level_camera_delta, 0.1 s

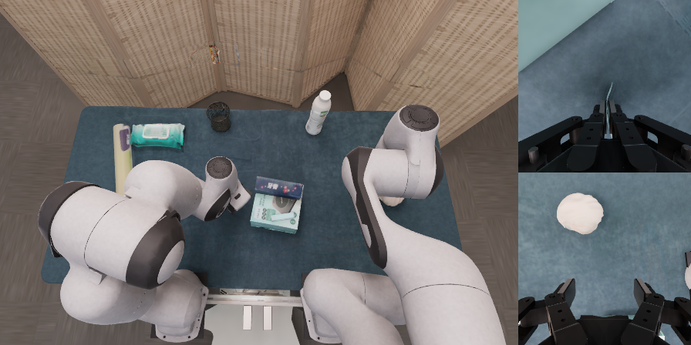R 349 813 286, 14 99 -2, -19 0 -98, 66. L -103 1071 290, -1 100 0, -70 0 -72, 3. Camera 1103, 1 94 35, 100 -1 0

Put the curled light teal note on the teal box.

R500500500 L502504503500500500497
